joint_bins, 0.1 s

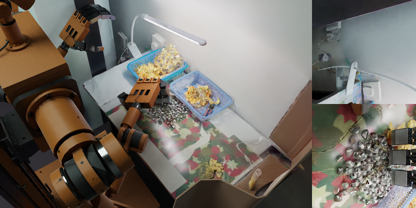R joints 101 -89 -126 -85 10 5 -22, 398 2 28, -1 -19 -98, -96 27 -4, 61, tips -130 -49 135, -161 -116 129, -140 -147 130, -116 -173 117. L joints -58 -107 -122 102 -158 -72 -25, 406 434 164, 57 2 -82, 54 75 39, 121, tips -132 38 143, -217 178 106, -192 209 104, -161 233 94. Camera -44 -709 1049, 37 53 -76, 82 -58 0

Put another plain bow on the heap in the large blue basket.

128 127 128 129 128 127 128 136 128 128 128 128 128 127 128 128 128 128 128 128 128 128 128 128 128 128 128 255 128 128 128 128 128 128 128 128 128 128 128 128
